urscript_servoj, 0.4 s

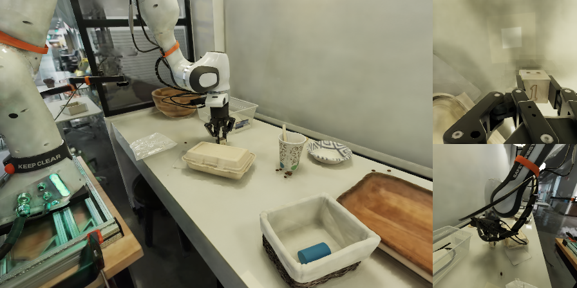R joints -10 32 2 -121 -3 154 94, 569 -74 36, 1 1 -100, 98 -18 1, 31. Camera 34 -681 430, 57 68 -45, 75 -66 -5
servoj([-0.1681, 0.5517, 0.0309, -2.1188, -0.0460, 2.6888, 1.6415])
rq_move(166)

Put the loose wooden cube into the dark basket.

servoj([-0.1658, 0.3119, 0.0325, -2.1574, -0.0257, 2.4786, 1.6265])
rq_move(255)
